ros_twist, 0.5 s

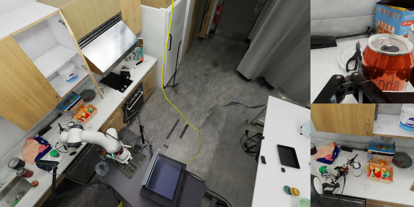R 651 229 123, 94 -27 -22, -28 -96 0, 66. Camera -697 215 1871, 35 -47 -81, -80 -60 0

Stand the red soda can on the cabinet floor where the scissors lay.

twist: {linear: {x: 0.000, y: -0.001, z: 0.001}, angular: {x: 0.00, y: 0.00, z: 0.00}}
gripper: {position: 0.065}
